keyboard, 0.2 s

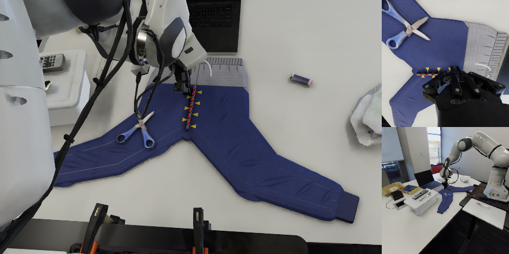R -118 815 625, 0 100 -1, 15 1 99, 12. Camera 850, -11 85 52, 99 13 0

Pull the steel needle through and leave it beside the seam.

> f1
